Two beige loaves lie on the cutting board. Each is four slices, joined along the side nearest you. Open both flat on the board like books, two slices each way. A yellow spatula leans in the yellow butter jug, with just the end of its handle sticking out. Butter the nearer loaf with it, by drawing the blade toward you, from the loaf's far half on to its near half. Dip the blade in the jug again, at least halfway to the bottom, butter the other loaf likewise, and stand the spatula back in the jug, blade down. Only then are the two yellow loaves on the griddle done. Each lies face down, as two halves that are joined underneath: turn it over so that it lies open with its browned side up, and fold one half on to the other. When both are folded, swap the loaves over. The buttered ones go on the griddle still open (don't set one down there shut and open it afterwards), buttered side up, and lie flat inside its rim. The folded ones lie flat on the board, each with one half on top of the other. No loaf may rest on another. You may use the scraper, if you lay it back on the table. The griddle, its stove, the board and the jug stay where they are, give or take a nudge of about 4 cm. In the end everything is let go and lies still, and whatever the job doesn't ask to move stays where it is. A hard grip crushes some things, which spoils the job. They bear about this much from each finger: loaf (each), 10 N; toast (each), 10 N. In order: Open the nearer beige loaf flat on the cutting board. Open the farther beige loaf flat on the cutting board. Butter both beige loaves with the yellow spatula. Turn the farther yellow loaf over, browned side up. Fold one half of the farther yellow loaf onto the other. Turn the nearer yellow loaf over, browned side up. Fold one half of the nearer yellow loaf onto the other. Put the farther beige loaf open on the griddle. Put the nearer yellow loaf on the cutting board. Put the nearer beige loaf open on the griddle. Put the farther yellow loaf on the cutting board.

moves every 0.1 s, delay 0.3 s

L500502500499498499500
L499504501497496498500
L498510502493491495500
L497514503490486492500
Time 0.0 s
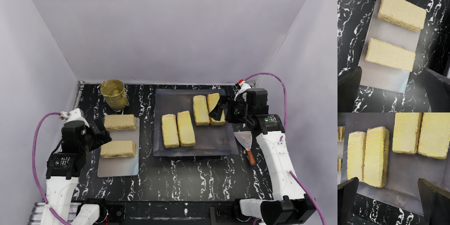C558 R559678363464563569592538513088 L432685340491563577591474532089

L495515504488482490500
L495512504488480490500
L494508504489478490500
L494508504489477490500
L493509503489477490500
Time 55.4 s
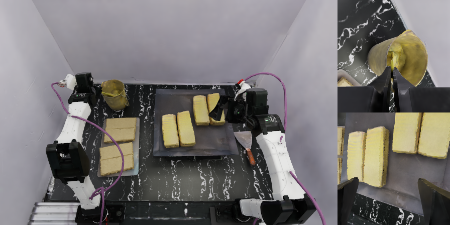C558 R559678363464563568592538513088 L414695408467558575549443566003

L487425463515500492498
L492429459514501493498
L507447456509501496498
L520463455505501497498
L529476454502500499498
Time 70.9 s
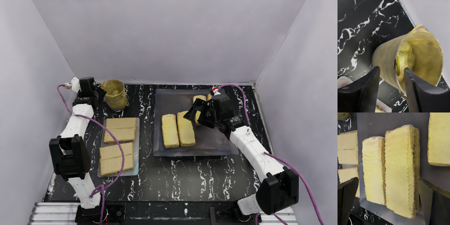C558 R533698370456564564583556501088 L414708411471560575556447564036

R496509503 L497470495505500499500
R497507502 L497470496505500500500
R498506501 L497470496505500499500
R498506501 L497471496505500499500
R498507501 L497472497505500499500
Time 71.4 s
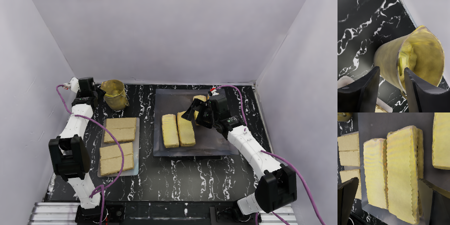C558 R532700371456563564582557500088 L414707410471560574555447565036

R499506501 L498478499504500500500
R500505500 L500489501
R500502500 L502502501
L502509500
L502509500
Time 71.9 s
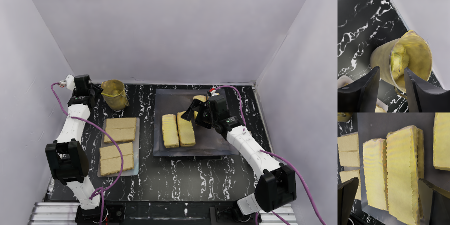C558 R531701371456564564582557500088 L412698409470555578555444561036

L501508500
L501508501
L501507501
L501507501
L500507501
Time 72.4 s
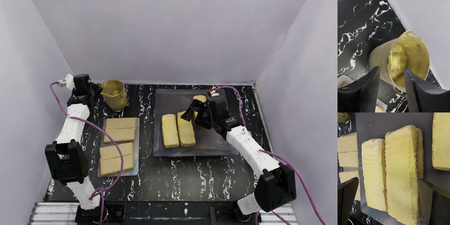C558 R531702371456564564582557499088 L413698409470556577555444562036

L500507501
L500507501
R500504500 L502505499500502502506
R500509499 L504504498501503505506
R500522498500501500500 L510500494503507511507
R500533496 L515494490506510516500
R494534497 L520483488510513521506
R488528499 L521467488515514524505
R477513504503501501500 L518456491519514526507
R470505505503501501500 L516455492520513526500
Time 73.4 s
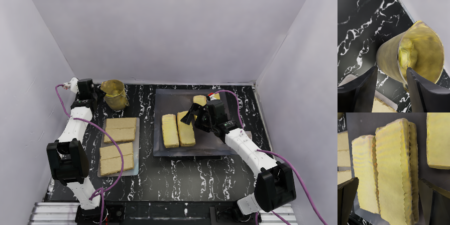C558 R531711369457566562583556497088 L417707405473557577565452558044

R467500506502502501500 L515460491519513526506
R464496506502502502500 L516465490517513526500
R460491506502501503500 L517466489517513526506
R454491504501500504500 L518465489517514526500
R457491503501500505500 L519464489518514526507
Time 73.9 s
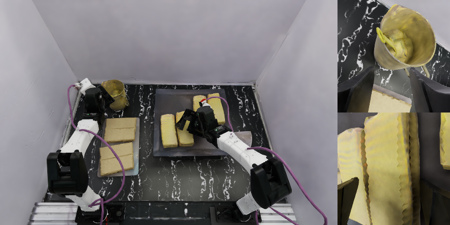C558 R524717369461566564585553497088 L425701401477538590587466537054

R462492504501500504500 L520464488518515525505
R472492504501500504500 L522464488518515525507
R479493505501501503500 L523465487517516525500
R490489504500500503500 L524465487517516525506
R497485504 L524466486517517525500
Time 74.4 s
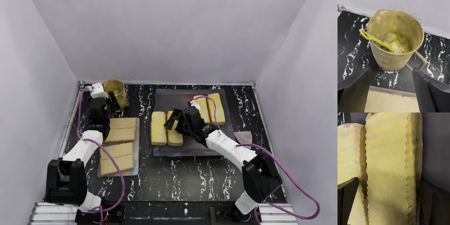C558 R510717369459565564584554499088 L432698396486522597598489517062

R506476505500500500500 L525468485517517524506
R514468507501500497500 L526469484517517524500
R516463511501500489500 L527470483517517524507
R518462515502499482500 L527470483517517524505
R520465516502499476500 L527471482516517524507
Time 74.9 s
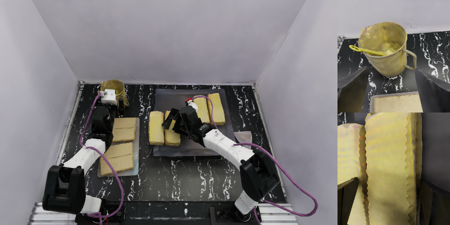C558 R509716369460566563584553497088 L440694392499509600599514499069

R523477515501499471500 L526472482516517524500
R530495512498500466500 L527475481516517524506
R536504511496501464500 L527478480516518524500
R539506512497500463500 L528481479515518524506
R542504514498500463500 L528482478515518524500
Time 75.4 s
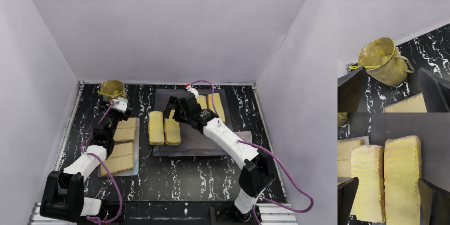C558 R512700377473569567593536500088 L449689387520498598588544482079

R545503516499500463500 L527486477515518524506
R546502519500500464500 L526491477515518524500
R548501521501500464500 L523499477514517524500
R548500522501500464500 L522503477514518524500
R551497525501500464500 L520506477514518524500
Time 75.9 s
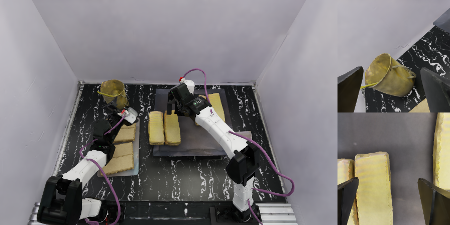C558 R521701384500574567600500500088 L457688381541496591568569473087

R552495527502501464500 L518506477515518524500
R552497526501502465500 L516507478515518524500
R550498524501502466500 L513508479515518524500
R542509518499503472500 L510510480515517524500
R535518513497504478500 L510513480514517523500
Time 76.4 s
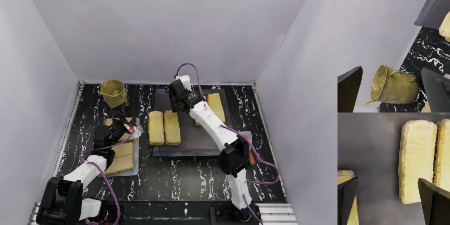C558 R531703392521569569595468502088 L463694375558500582542585470087

R529525509497505486500 L511518480513518524500
R527531506496505490500 L511522480511518524500
R534525503497504493500 L510526480510518524500
R542515503498504494500 L510530479509518524500
R548504504500503496500 L510533478508518525500
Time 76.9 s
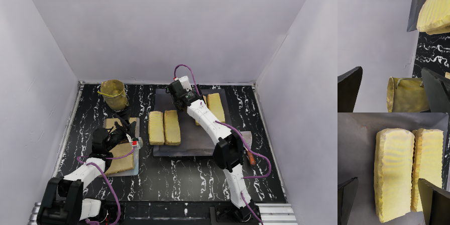C558 R540709398538563568585447502088 L466699370572506570512597480087

R550491504501503498500 L510534478507517525500
R553491503500502498500 L508528482504513518500
R553491502500501497500 L505519487501509511500
R560490501500503494500 L502510491500506505500
R566490501499505492500 L501506493499504502500
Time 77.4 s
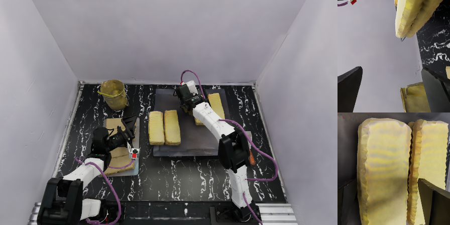C558 R549717398539565566584446503088 L469708364580521556478597495087

R568489500498507489500 L501503495
R569488499498508487500 L501502495
R564484498497510489500 L501501496
R560479498497511491500 L501500497
R561468498497512497500 L500499498
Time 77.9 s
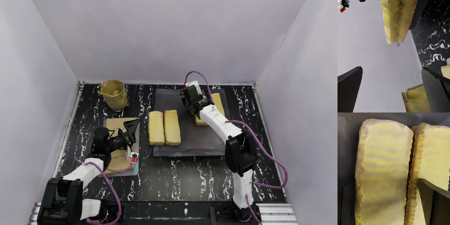C558 R550717399528566569588454509089 L469710363581525553473596496087

R562458497497512504500 L500498499
R561460497497513502500 L500498499
R564455496498513505500 L500498500
R562462495499513500500
R557463491497510505500
